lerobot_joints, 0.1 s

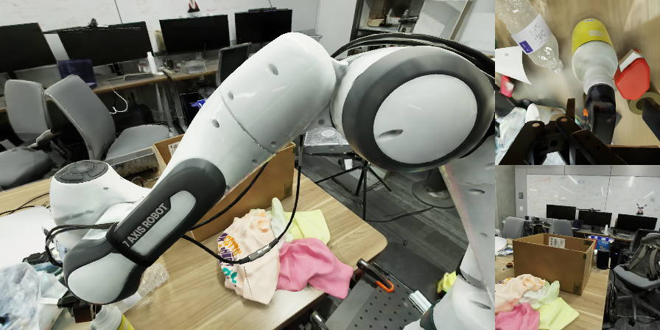R joints 23 35 22 -100 -8 149 -20, 531 523 228, 13 30 -95, -91 41 0, 66. Camera 98 399 754, 65 -48 -58, -63 -77 -6
{"j1.pos": 22.9, "j2.pos": 35.2, "j3.pos": 22.4, "j4.pos": -99.5, "j5.pos": -7.9, "j6.pos": 148.8, "j7.pos": -20.4, "grip.pos": 78}

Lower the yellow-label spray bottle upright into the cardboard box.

{"j1.pos": 23.4, "j2.pos": 37.7, "j3.pos": 22.2, "j4.pos": -97.0, "j5.pos": -8.2, "j6.pos": 150.2, "j7.pos": -21.2, "grip.pos": 30}
